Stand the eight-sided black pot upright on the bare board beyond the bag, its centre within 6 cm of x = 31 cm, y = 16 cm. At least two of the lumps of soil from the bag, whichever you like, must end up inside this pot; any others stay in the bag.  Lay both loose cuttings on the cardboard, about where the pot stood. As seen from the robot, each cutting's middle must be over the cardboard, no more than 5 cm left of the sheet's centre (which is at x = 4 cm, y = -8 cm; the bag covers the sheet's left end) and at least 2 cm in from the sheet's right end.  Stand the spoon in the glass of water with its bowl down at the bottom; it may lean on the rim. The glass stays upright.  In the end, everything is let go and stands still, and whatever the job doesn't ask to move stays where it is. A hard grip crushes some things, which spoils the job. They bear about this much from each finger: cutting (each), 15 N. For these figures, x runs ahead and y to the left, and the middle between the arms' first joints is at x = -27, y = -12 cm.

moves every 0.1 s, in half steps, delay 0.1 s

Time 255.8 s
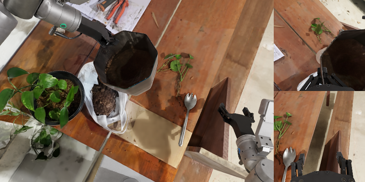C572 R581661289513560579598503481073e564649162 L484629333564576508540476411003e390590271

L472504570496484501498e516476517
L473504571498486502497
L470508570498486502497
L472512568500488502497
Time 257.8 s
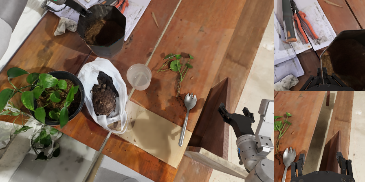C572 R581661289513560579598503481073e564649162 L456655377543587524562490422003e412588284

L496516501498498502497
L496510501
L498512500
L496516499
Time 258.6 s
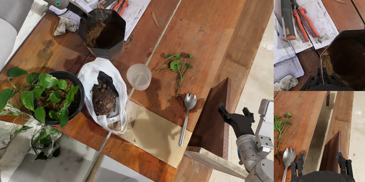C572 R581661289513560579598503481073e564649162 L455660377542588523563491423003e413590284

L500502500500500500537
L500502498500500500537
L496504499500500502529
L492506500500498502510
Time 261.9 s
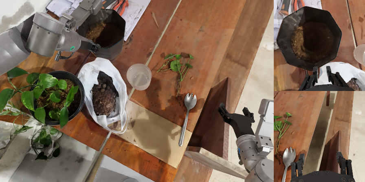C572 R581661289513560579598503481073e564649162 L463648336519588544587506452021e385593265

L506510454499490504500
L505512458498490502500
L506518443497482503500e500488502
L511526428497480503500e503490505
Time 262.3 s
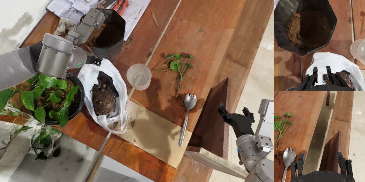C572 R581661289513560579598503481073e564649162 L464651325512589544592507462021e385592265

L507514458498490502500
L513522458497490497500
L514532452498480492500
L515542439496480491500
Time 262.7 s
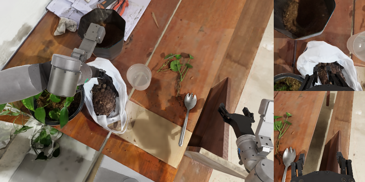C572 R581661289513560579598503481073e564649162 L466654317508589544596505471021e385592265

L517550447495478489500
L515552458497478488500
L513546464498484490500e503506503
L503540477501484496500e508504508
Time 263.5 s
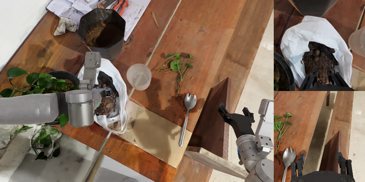C572 R581661289513560579598503481073e564649162 L467669306504588547600497499021e387597267

L498516498502492502500
L494514501503492503500
L494516501503492503500e514490515
L495512503503494503500
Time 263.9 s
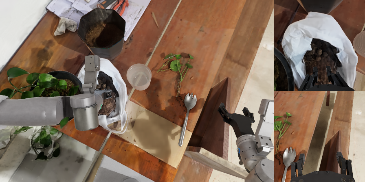C572 R581661289513560579598503481073e564649162 L466673305499587548600498505021e389598268

L497510503503494503500
L497508505502494502500
L498504502
hold
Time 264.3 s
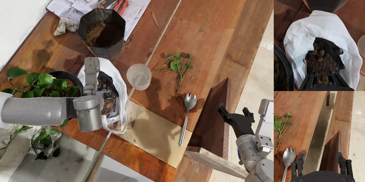C572 R581661289513560579598503481073e564649162 L465675306496587549600500509021e392595271

hold
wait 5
L498514509500494500500
L498528517500490502500
L496536517500490502500
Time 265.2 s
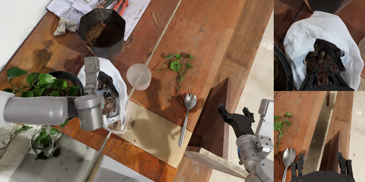C572 R581661289513560579598503481073e564649162 L465677308494586550599500513021e393596272

L496538517500492500500
L495536515
L495530515e512494510
L496524511e511488512
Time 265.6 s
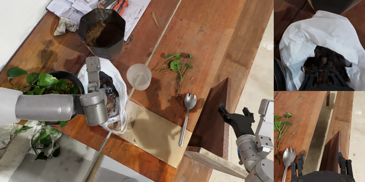C572 R581661289513560579598503481073e564649162 L465684311492587549599499516021e395598273

L496516511
L499510504
L500504500
L500504498498500500494
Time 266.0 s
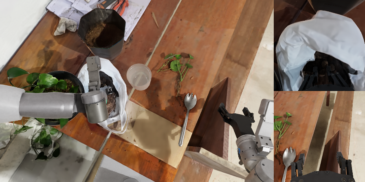C572 R581661289513560579598503481073e564649162 L464686313492586550599500516021e396597274

L499506496498500500494
L502506498500500500489
L502504498500500500491
L500502498500500500492
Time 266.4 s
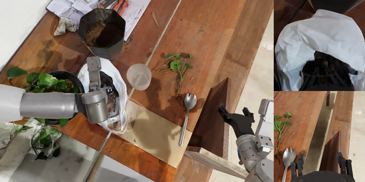C572 R581661289513560579598503481073e564649162 L464686313492586550599500517014e397597274

L500502498498502500495
L500502498498502500495
L500502498500500500504
L500488490
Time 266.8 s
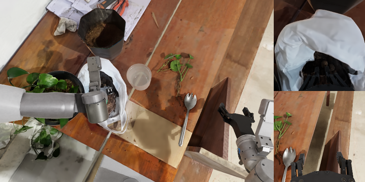C572 R581661289513560579598503481073e564649162 L464686313492586550599500516014e396597274

L500474482
L504458479
L506450478e497470503
L506454482e499470504
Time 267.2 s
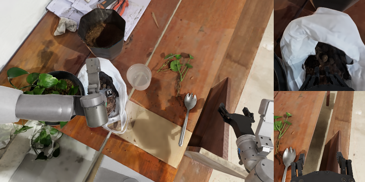C572 R581661289513560579598503481073e564649162 L465681309492587549599500516014e396595274

L503462487
L501480494
L500492498
hold
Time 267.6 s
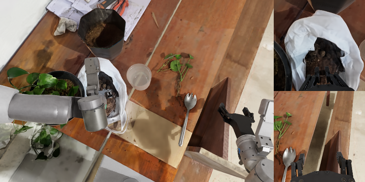C572 R581661289513560579598503481073e564649162 L466675306492586550599500516014e395591274

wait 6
L505474511499508494500
L509450523500518490500
L513422540503524485500
L513410542502528483500
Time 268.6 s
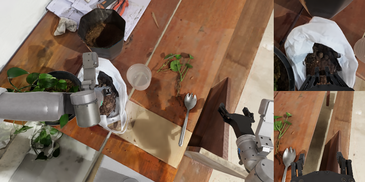C572 R581661289513560579598503481073e564649162 L467668309502587549600495505014e390588270

L511408559508528492500
L507412568513526501500
L504438575509520504500
L497462579505512503500
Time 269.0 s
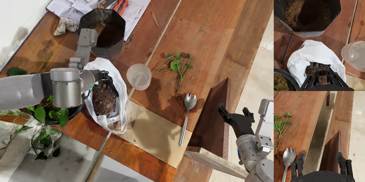C572 R581661289513560579598503481073e564649162 L468652321513585551599493485014e385584265

L495476571501508504500
L495482571500508502500
L496486575500508502500
L491488572498504502500
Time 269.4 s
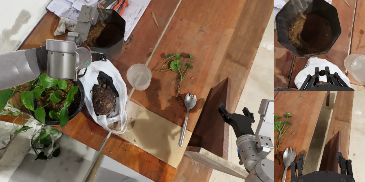C572 R581661289513560579598503481073e564649162 L467649333515585550598495480014e386582267

L497498572498506502500e524514524
L500508574498508502500e528520527
L502518565496506501500
L505532558495506503500
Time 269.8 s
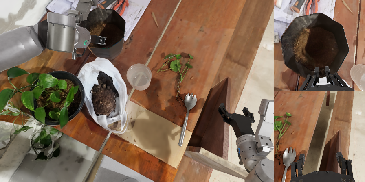C572 R581661289513560579598503481073e564649162 L466649347515586548597496475014e391584272

L508544556495506505500
L506550548495506505500
L506550546495508503500
L505546542497506503500
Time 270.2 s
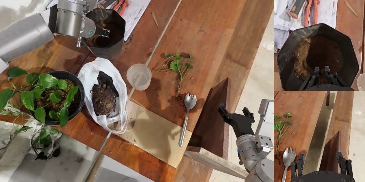C572 R581661289513560579598503481073e564649162 L468658359516588545595498470014e400587278

L506540536497504505500e535526519
L506534525497504505500e532524516
L508522517
L503516514498504500500
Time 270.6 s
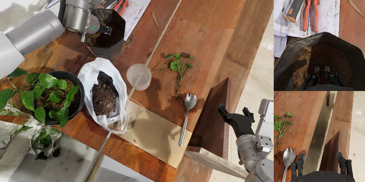C572 R581661289513560579598503481073e564649162 L469665365515589543595499468014e405590281

L503516514
L503518512
L504516509498502502500
L504512509
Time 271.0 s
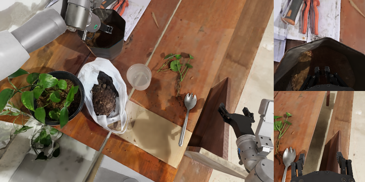C572 R581661289513560579598503481073e564649162 L469667368516589542594500466014e408591282

L502512508
L502512508498502502500
L502514508
L503508503
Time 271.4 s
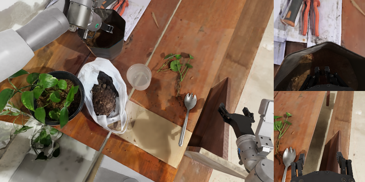C572 R581661289513560579598503481073e564649162 L470669370515589542594500465014e410591283

L500506500
hold
L502502498498502500518
L502502498498502500518
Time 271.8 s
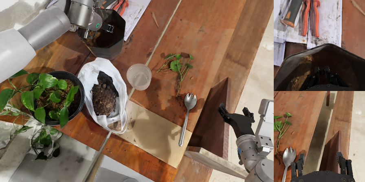C572 R581661289513560579598503481073e564649162 L469669370515590542594500465016e411591283

L500502500498500500514
hold
hold
hold
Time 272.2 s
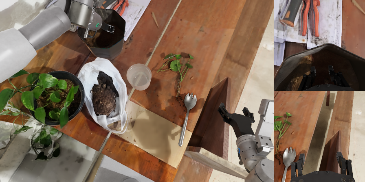C572 R581661289513560579598503481073e564649162 L469669370515590541594500465032e411591283

hold
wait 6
L501474484502510502500
L499448467505518505500
L496424452507522505500
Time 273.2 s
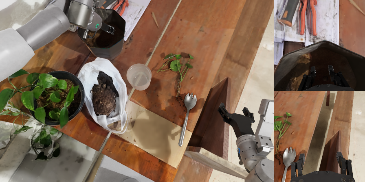C572 R581661289513560579598503481073e564649162 L470665366517590541591502459032e408589282

L497414441507524505500
L499420429506510501494
L501430418507494496494
L499460420509486494492
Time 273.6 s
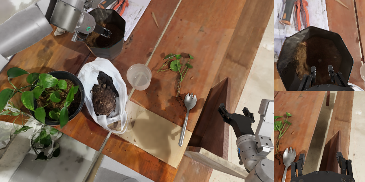C572 R581661289513560579598503481073e564649162 L469652354518589542588504453029e398585277

L498480427509484494495
L496494427507484496500
L494506428508484498500
L494516426508484498500
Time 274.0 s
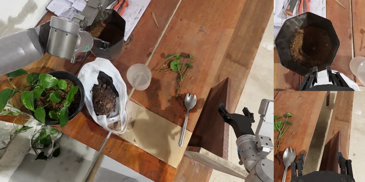C572 R581661289513560579598503481073e564649162 L469647338515585551594504466023e389584270

L494520424506484499500
L494526426505482497500
L494530428505482495500
L494532428503482495500
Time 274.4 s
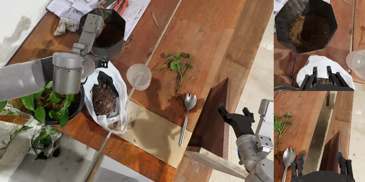C572 R581661289513560579598503481073e564649162 L468651326511582556597503477023e386586267

L500544436496478493500
L508556445491476488500
L508544463492484492500
L501542475499488496500
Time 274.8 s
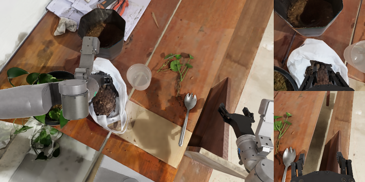C572 R581661289513560579598503481073e564649162 L469660314507583555600495494023e387589267

L499544484504486499500
L498548480502486500500
L499538486502490500500
L496532491500492500500
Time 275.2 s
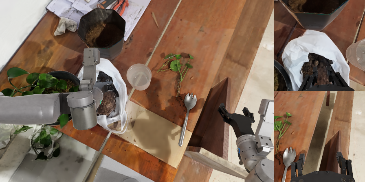C572 R581661289513560579598503481073e564649162 L469667312504581558600494503023e389593270

L494524493502494502500
L493520495505494503500
L494518493505494503500e515496513
L495516495505496503500e516492515
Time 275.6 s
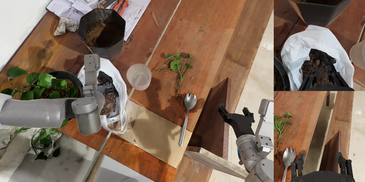C572 R581661289513560579598503481073e564649162 L468671311501580560600494506023e391594271

L494512499505498503500
L494512499505496503500
L496510499503496503500
L497508497
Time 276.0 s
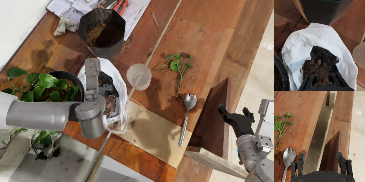C572 R581661289513560579598503481073e564649162 L467673311498578563600496508023e394594273

L498504498e505490505
Le503490505
hold
hold
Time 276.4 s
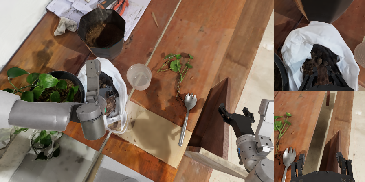C572 R581661289513560579598503481073e564649162 L467674310497578563600497509023e395593274

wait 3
L496512511500492500500
L495526524500486500500
L492538530500482500500
L491540533500480500500
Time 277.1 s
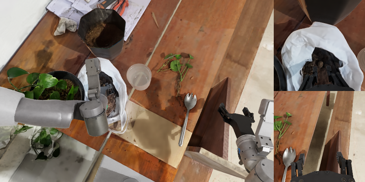C572 R581661289513560579598503481073e564649162 L466678314492578563598496517023e398595276

L494536522500488500500e529498518
L500528510e522490516
L499518504
L498516500
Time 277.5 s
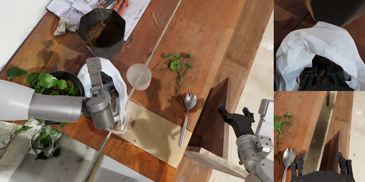C572 R581661289513560579598503481073e564649162 L465684317489578562597496522023e402595278

L500512498
L499510496e515484511
L502506498500500500494e517478513
L500504500500500500494
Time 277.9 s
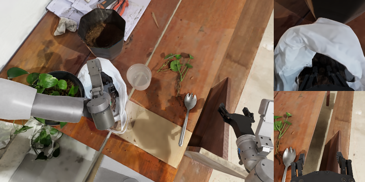C572 R581661289513560579598503481073e564649162 L465686317489578562597496523022e404595279

L500502500500500500489
L498502498500500500490
L498502498500500500492
L500500498500500500493
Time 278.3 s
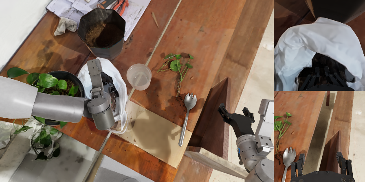C572 R581661289513560579598503481073e564649162 L465687317489578562597496523013e405593280

L500500500500500500495
L500500500500500500495
L500486492500502500504
L503472485500506500500
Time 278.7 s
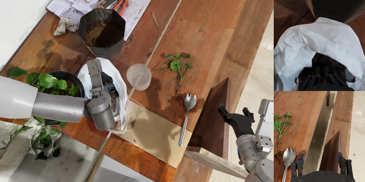C572 R581661289513560579598503481073e564649162 L465686317489578562597496523013e405593280

L504458481500508500500e492462500
L504452479500508500500e494456499
L504454483500508500500
L503464485
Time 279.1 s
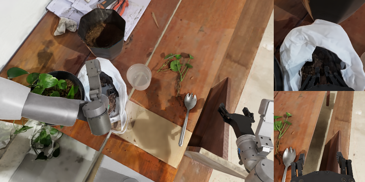C572 R581661289513560579598503481073e564649162 L466678313492578562598496518013e403587280

L500482492
L502492498
hold
hold
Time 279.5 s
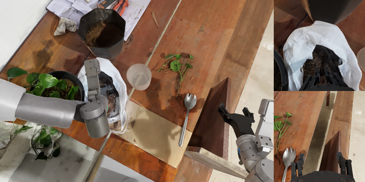C572 R581661289513560579598503481073e564649162 L466675311493578562599496516013e401585279

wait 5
L504474501493506497500
L511446502486512493500
L520412516489520488500
L526398523492526490500
L527404547503526495500
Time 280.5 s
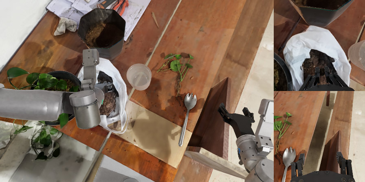C572 R581661289513560579598503481073e564649162 L469664311502584554600494505013e394580273

L526418570512526499500
L513448577509520504500
L505468579503512505500e506504507
L504480573501508506500e513508512
